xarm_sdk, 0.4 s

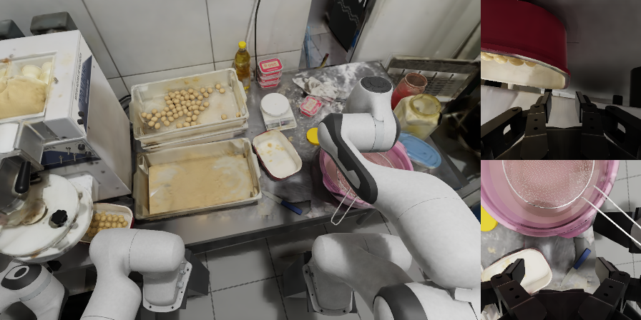R 333 -298 320, 2 -2 -100, -100 -5 -2, 85. L 141 708 89, 89 -11 -45, 4 98 -17, 30. Camera -138 8 1116, 48 2 -88, 2 -100 -1
right.set_servo_cartesian([332.7, -298.5, 319.6, -179.1, -1.2, -87.3])
right.set_gripper_position(849)
left.set_servo_cartesian([141.2, 707.8, 88.5, -159.5, 61.3, -164.1])
left.set_gripper_position(303)

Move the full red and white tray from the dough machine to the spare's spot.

left.set_servo_cartesian([146.4, 711.4, 87.0, -157.7, 62.2, -161.7])
left.set_gripper_position(302)
